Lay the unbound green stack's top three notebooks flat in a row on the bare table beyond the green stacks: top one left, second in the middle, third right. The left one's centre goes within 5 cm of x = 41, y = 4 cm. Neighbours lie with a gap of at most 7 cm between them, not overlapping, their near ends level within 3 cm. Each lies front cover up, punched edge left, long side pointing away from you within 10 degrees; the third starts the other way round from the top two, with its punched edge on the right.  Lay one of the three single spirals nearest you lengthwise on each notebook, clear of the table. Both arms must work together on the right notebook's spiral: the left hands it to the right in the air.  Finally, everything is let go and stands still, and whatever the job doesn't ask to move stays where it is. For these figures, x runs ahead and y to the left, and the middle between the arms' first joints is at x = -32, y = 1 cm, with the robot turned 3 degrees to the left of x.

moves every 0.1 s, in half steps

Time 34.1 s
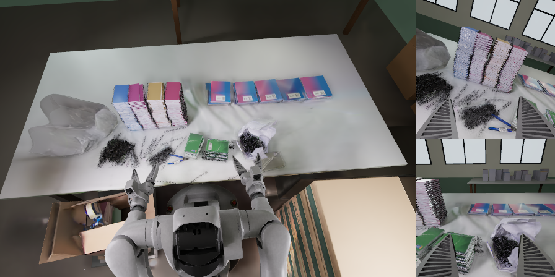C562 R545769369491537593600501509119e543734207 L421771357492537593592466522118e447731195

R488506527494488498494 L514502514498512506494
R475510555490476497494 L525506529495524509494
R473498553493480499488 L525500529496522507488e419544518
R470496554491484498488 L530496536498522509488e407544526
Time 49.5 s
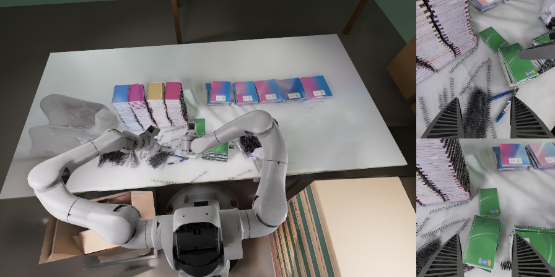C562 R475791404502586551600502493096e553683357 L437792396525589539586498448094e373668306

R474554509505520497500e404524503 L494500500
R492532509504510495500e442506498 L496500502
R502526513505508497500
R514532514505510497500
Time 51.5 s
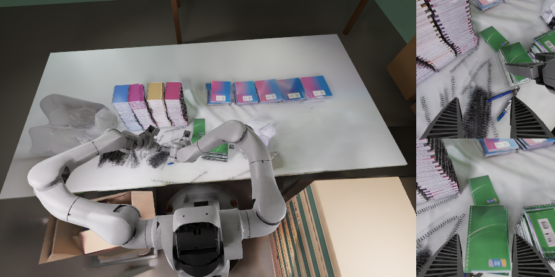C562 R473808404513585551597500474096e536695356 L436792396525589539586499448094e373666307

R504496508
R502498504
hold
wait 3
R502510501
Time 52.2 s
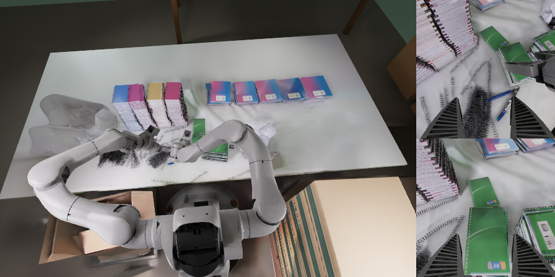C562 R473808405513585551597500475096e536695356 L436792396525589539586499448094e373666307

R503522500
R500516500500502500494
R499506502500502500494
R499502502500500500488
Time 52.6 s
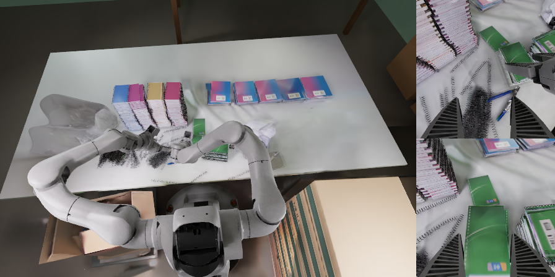C562 R473810405513585551597500474090e535696356 L436792396525589539586499448094e373666307

R500502500500500500488
R500502500500500500488
R500502500500500500488
R500500500500500500488
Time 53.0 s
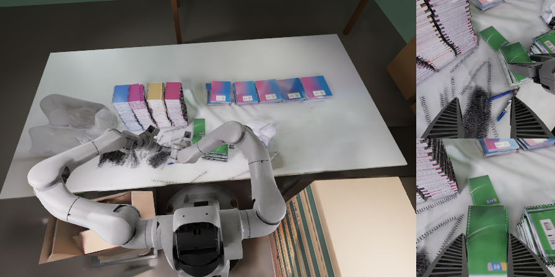C562 R473810405513585551597500474076e535697356 L436792396525589539586499448094e373666307

R500500500500500500488
R500500500500500500494
R500500500500500500494
R502476504500494500494
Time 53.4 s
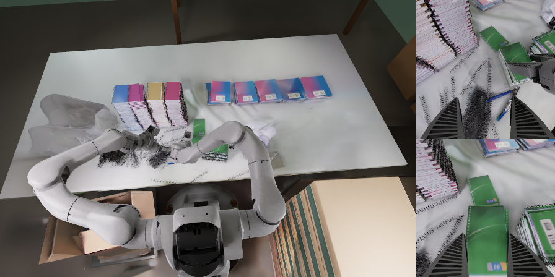C562 R474810405513585551597500475076e536695356 L436792396525589539586499448094e373666307

R502454507500488500504
R503434518500482500500
R508426525500480500500
R509426526502480501500
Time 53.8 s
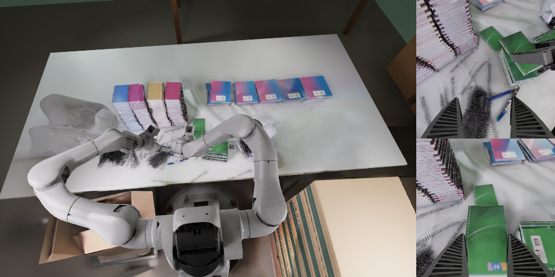C562 R475799407508585552599500486076e544686357 L436792396525589539586499448094e373666307

R523448541502486501500
R539470553500490500500
R549482557500492500500
R549488560502494501500
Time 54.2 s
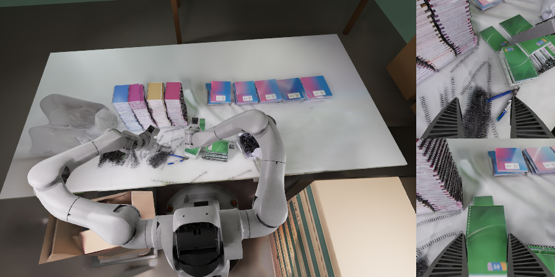C562 R483793417503585553600500494076e554679356 L436792396525589539586499448094e373666307

R550496558500496500500
R550498558500496500500
R530496536e529506496
R530498536500498500500e529510496
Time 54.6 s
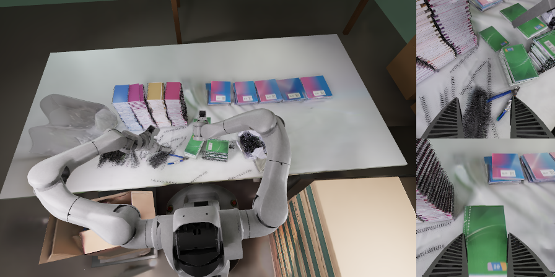C562 R491793427502585553600500496076e561679355 L436792396525589539586499448094e373666307

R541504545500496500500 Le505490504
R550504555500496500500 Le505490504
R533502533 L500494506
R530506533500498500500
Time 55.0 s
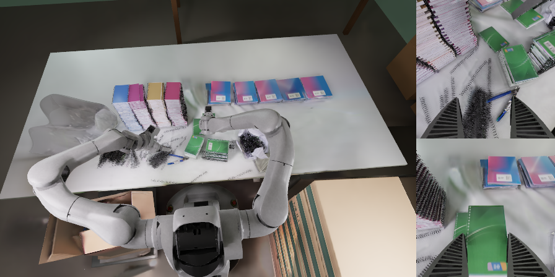C562 R498794435501585553600500499076e565681355 L437792396525589539586499448094e374665307

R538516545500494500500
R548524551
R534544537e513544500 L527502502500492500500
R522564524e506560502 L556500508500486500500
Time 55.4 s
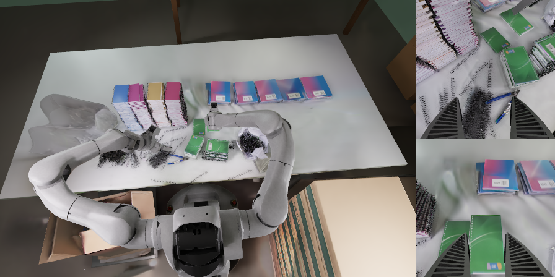C562 R505800444500584554600500501068e568686355 L440791397523589540588499452094e375665309

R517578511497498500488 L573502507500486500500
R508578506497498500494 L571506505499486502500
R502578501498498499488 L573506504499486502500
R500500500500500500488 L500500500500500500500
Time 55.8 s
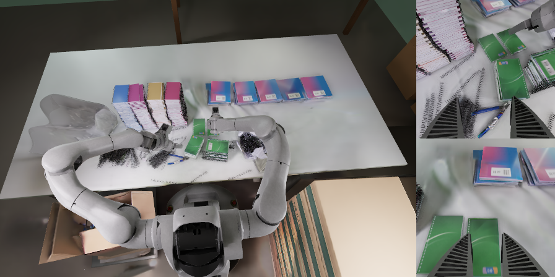C562 R507813446500585553600500502051e566695355 L452791399519589542592499461094e382663318

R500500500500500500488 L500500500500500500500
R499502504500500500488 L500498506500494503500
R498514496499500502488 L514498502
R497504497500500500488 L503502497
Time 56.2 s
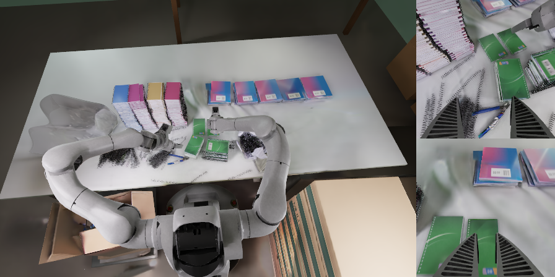C562 R507813447500584554600500501030e566695355 L452791399518589542592499462094e382663318

R500502497500500500488
R500500497500500500488
R501500498500500500488
R502500501500500500490
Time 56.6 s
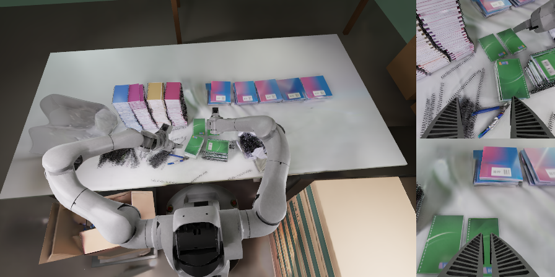C562 R507813446499584554600500501009e566695355 L452791399518589542592499462094e382663318

R502500501500500500493
R500498500500500500495
hold
hold
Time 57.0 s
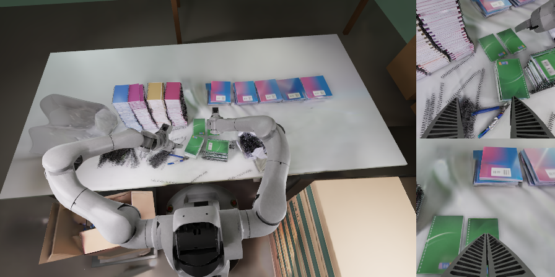C562 R507813446500584554600500501000e566696355 L452791399518589542592499462094e382663318

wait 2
R494510492500500500540
R489522485499502502540
R490530484497502500540
R490530487497500500540
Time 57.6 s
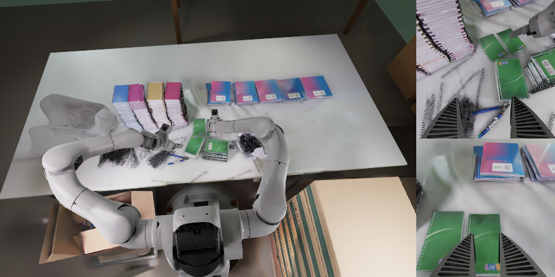C562 R506816445500585553600500501045e565697355 L452791399518589542592499462094e382663319

R492522494500502500540
R493514496500502500526
R495512496500500500511
R497512497
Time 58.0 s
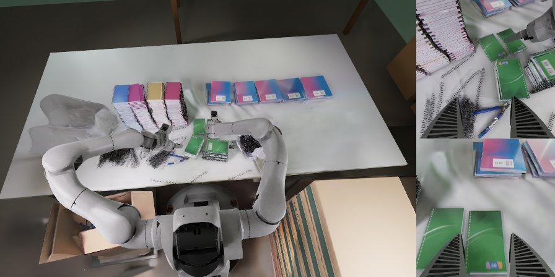C562 R505819443500585553600500500087e564699355 L452791399518589542592499462094e382663319

R496514499
R496514502
R497514500
R497512500
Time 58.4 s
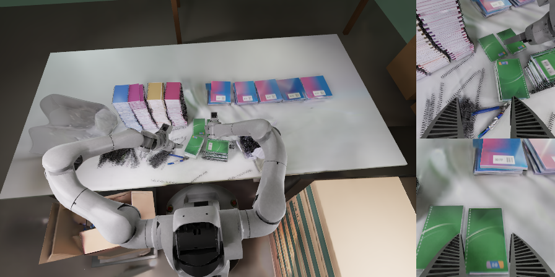C562 R505822443500585553600500500087e564701355 L452791399518589542592499462094e383663319

R497506500
R496502502
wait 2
R496512505 L529502503498494499500
R496522505 L559504505498488499500
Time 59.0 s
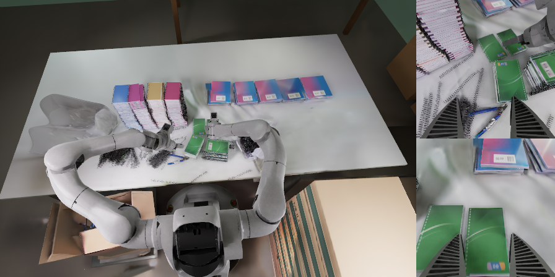C562 R505823444500585553600500500087e563702355 L455791400517589542594499465094e385663321

R496520502 L550504506500492500500
R496510499500500500494 L551506501500492500500
R498502499500500500494 L563504506500488500500
R500500500500500500488 L551506504500492500500
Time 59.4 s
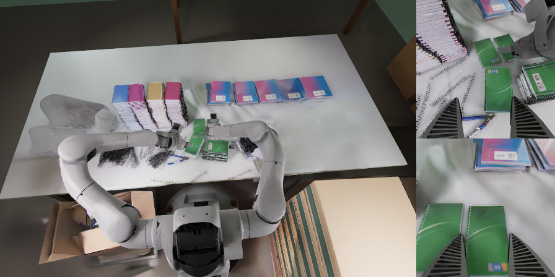C562 R505825444500585553600500500079e562704355 L466792401514589544596499472094e393664329

R504498508500498500488 L546522505502492501500e536522535
R510496516500498500488 L549534507502490501500
R514498517500498500488 L554540501498490499500
R509498511500498500494 L531524500
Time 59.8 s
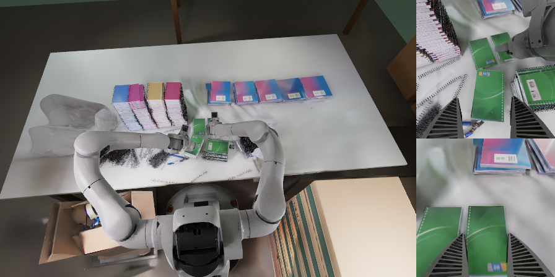C562 R506825446499585553600500502076e562704355 L475797402511589545598499479094e400669335

R506500502498500499494 L513526500
R503500500498500499494 L503530503e522504514
R501500498500500500504 L500532503e524502512
L504518508
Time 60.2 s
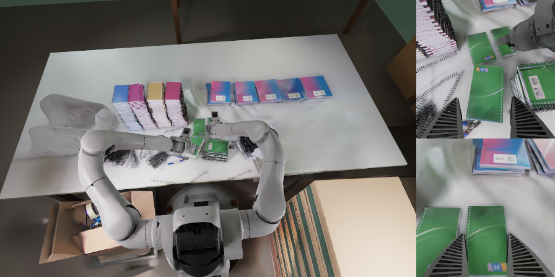C562 R506825447499585553600500502076e562704355 L476803401511589544598498480094e404671338

L502516507
L502516504
L502512504
L502510504e516496506
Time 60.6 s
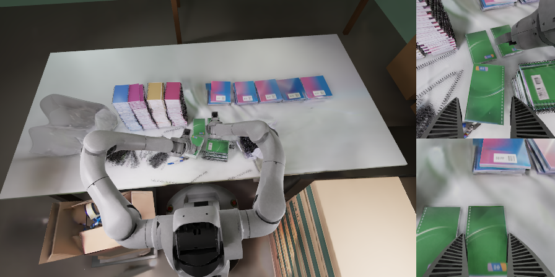C562 R506825446499585553600500502076e562704355 L476807401511589544598499480094e405672339

L500512503e518494507
L502506507
L502506507
L502504504
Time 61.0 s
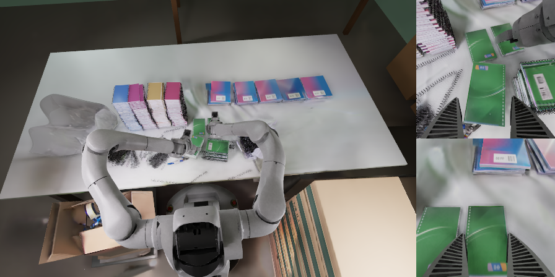C562 R506825446499585553600500502076e562704355 L476808402511589544598499479094e407672340

hold
hold
hold
hold
R500500500500500500514 L500504500502512501500
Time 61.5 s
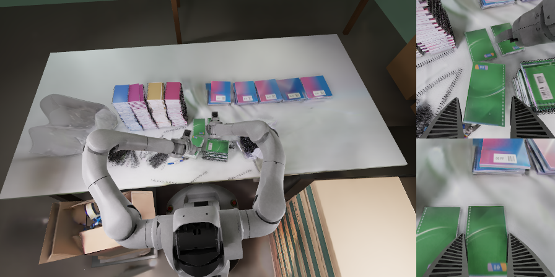C562 R506825446499585553600500502078e562704355 L477809402511589545598499478094e407672340

R500500500500500500514 L501506496502524501500
R500498500500500500510 L498514496499518502500
L496518502
R500476497 L497514500500500500494
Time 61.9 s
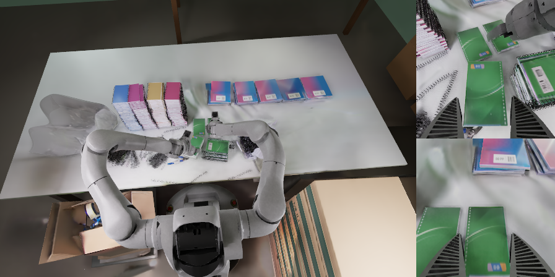C562 R506824446499585553600500502088e563703355 L477811401515589543595499469093e407672340

R500454494 L498508496500500500494
R505434494497496500508 L500502500500500500488
R511426491494492500508 L500500500500500500488
R515430489494490500500 L500500500500500500488
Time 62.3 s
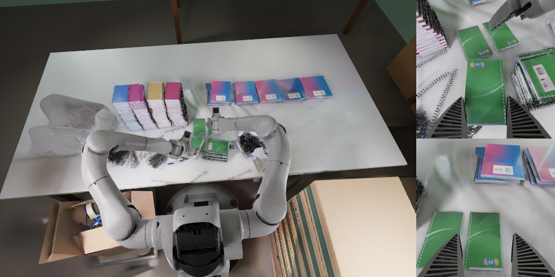C562 R508812445498586552600499506095e568694355 L476812401515589543595499469077e407673340

R513432488494490500500e540458487 L500500500500500500488
R512428486493488499500e538462485 L500500500500500500488
R513432488493490499500 L500500500500500500488
R513432488494486500500 L500500500500500500494
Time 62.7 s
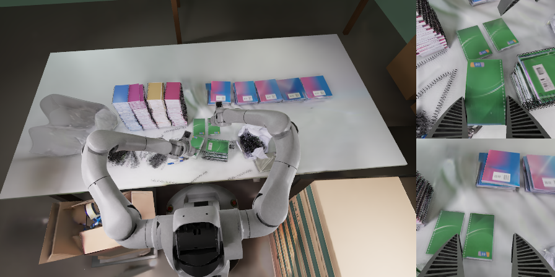C562 R511799442494588548599499513095e575685352 L476812401515589543595499469075e407673340

R507428482494482500500 L500500500500500500494
R513434482494484500500 L500498500500500500494
R512442473494476500500e540470474 L497474500500506500504
R515448463496468499500e547474469 L497450500500510500500
